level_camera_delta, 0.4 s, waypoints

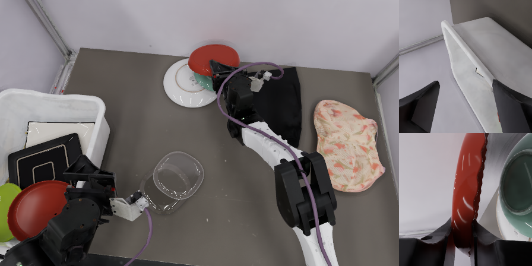R 51 646 530, -13 12 98, 4 99 -12, 16. L -255 578 164, 1 47 88, -7 88 -47, 75. Camera 770, 0 91 41, 100 -1 0

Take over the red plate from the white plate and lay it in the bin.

R460460450509469510484 L540475520536514492501
